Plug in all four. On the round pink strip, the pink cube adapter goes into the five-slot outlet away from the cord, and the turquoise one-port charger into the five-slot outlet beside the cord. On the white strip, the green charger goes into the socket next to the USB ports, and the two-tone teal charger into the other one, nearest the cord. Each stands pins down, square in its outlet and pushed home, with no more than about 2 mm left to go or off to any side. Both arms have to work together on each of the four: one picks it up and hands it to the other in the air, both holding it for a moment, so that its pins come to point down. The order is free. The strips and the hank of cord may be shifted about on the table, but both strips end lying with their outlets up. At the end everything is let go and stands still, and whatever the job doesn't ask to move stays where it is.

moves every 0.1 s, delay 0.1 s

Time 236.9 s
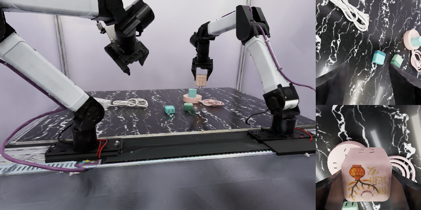C517 R561543502512589545597499477057 L478519425486549586574447542059

hold
hold
hold
hold
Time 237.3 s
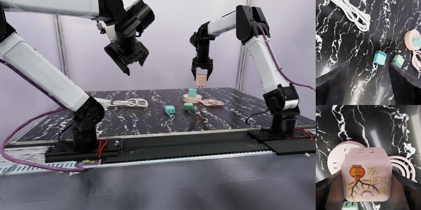C517 R561543502512589545597499477057 L477519425485549586574448542059

hold
hold
hold
R494499501
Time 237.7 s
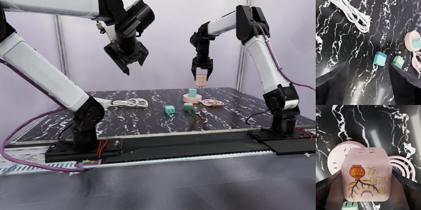C517 R561543502512589545597499477057 L477519425485548586574448542059

R489500503
R481502507
R475505508
R479506504
R484510500498500499490
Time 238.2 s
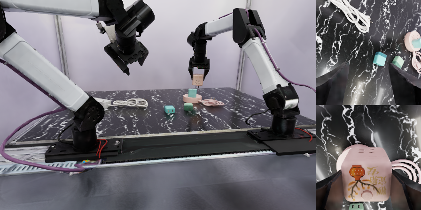C517 R556543505510588546598500478057 L477519425485548586574448542059

R490509499
R491508501
R492507501
R494507499
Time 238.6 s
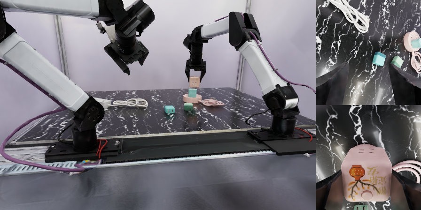C517 R552546506510589545598500479057 L477518425485548586574447542059

R496508498500501498490
R497509498
R498511498
R498513499
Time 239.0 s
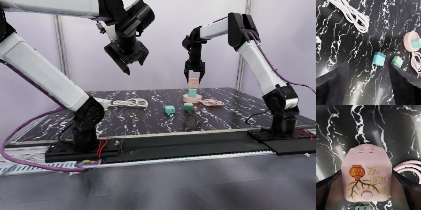C517 R551548505510589545598499479057 L477518425485548586574447542059

R498510500
R498506501
R498504501
R498504500
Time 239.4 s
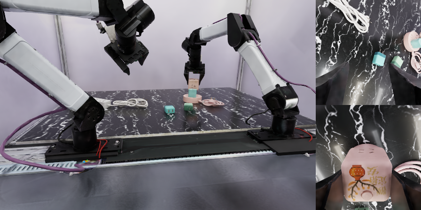C517 R551549505510589544598499479057 L477518425485548586574447542059

R499504500
R499504500
R499503500
R499502500
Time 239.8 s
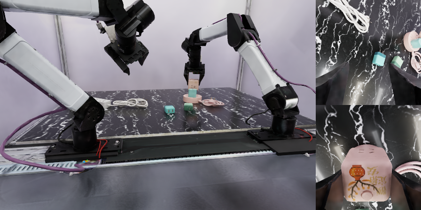C517 R551550505511589545598499479057 L477518425485548586574447542059

hold
hold
hold
hold
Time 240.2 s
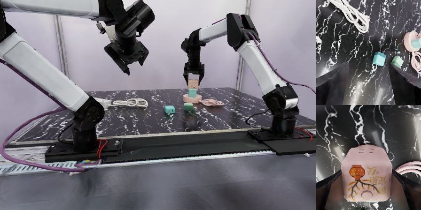C517 R551550505512589545598498478057 L477519425485548586574447542059

hold
R500502500
R499503499499499500490
R499505499
R500506499498499500490
R500508499
R499508499
R499508499498499500490
R499509499497499499490
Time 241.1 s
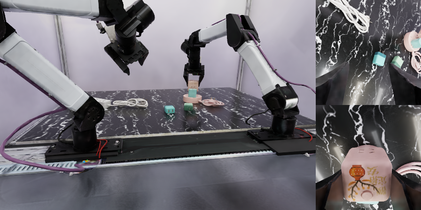C517 R551552505512589544598498478057 L477519425485548586574447542059

R499507499
R499504499
hold
R499495500
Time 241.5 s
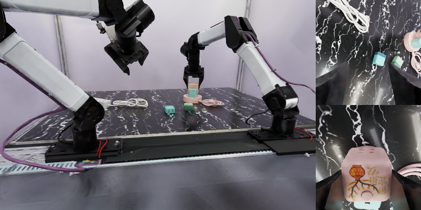C517 R551555505513590542597496478057 L477519425485548586574447542059

R499495500
R499495500
R499496500
hold
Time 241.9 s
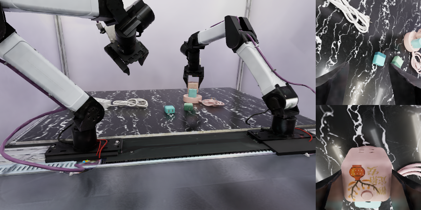C517 R551554505513589543597497478057 L477519425485548586574447542059

hold
R500502498
R500502499
hold
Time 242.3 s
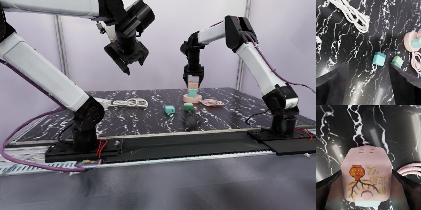C517 R551553505513589543598496478057 L477519425485548586574447542059

hold
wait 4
R500506499
R501511499501500501490
R502520496499500500490
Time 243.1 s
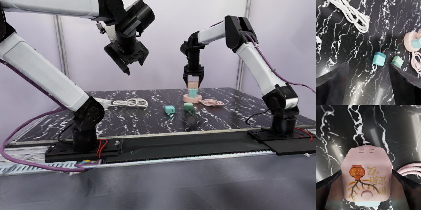C517 R551554505513590542598496479057 L477519425485548586574447542059

R503525494497500499490
R504530490494500498490
R506538487491500497490
R506540486491500496490
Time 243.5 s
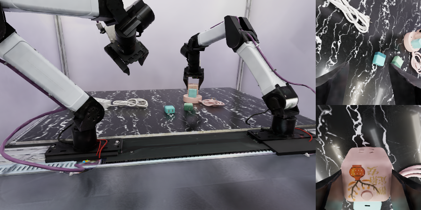C517 R551557504512590543598496479057 L477519425485548586574447542059

R506536487491500496490
R506536487491500496490
R504521493495501498490
R501507499500501500490
R501507499
R501508499
R501508498
R501508498
R501508498
R501508499
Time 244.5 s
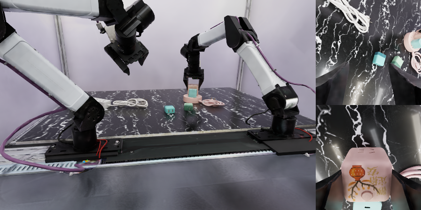C517 R551557504512590543598497479057 L477519425485548586574447542059

R501508499
R501508499
R501508499
R501508499
R501508499
R501508499
R501508499
R501504499499500500529
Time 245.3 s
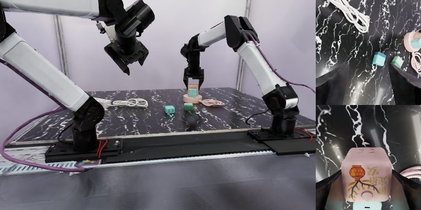C517 R551557504512589543598497479057 L477519425485548586574447542059

R500501500500500500529
R500501500500500500528
hold
hold
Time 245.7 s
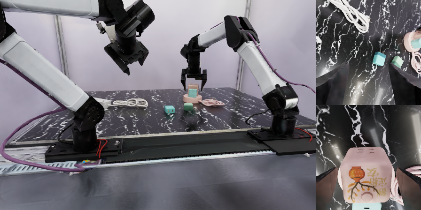C517 R551558504512590543598496479085 L477519425485548586574447542059

hold
R500488501
R500478500
R496463494499499500479
R492451488498497500479
R485458474494495500485
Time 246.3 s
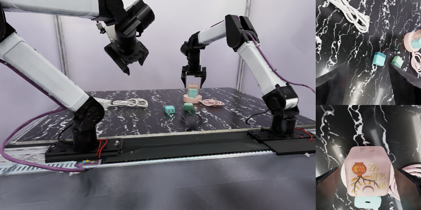C517 R550552505511589544598498479073 L477519425485548586574447542059

R480474460491493499500
R480488453488492498500
R479491450488492499500
R479488451490493500500
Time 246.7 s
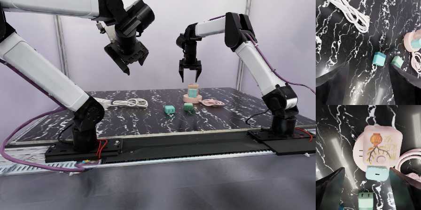C517 R543545497509591540599496487065 L477519425485548586574447542059

R481485455492495501500
R480484453493495502500
R479481453493495502500
R480482455494496502500
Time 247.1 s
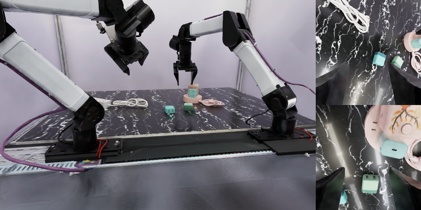C517 R535546485507594533600494496065 L477519425485548586574447542059

R479484455494496503500
R480487454493496502500
R482488455493496502500
R480490456493495502500
